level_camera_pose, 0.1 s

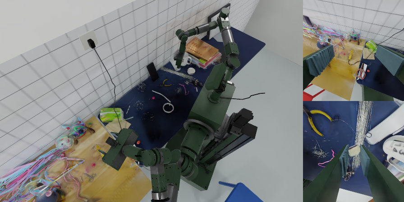R 238 1037 1011, 0 100 1, 32 -1 95, 20. L -201 717 224, -67 64 38, 47 -3 88, 86. Camera 1162, 0 85 53, 100 0 0
R559759503500600501532499595020 L450679306433564538547497588086

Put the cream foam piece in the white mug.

R561752507499600500541500591000
